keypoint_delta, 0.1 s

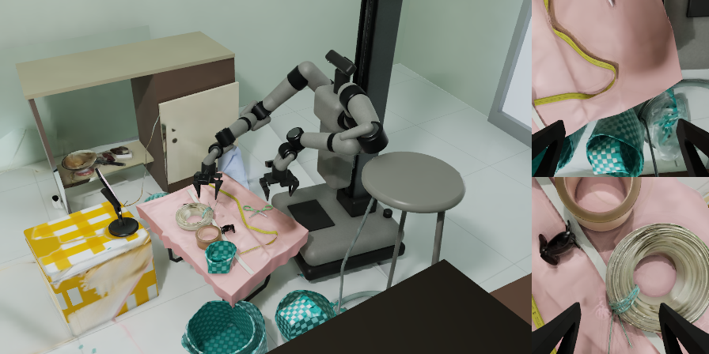R -230 1118 1499, -7 93 -35, -99 -3 9, 63. L 49 1064 1431, -1 100 1, 95 1 32, 89. Camera 1242, 0 56 83, 100 0 0

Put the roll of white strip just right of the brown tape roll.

R504497509513499503504504504 L499499497
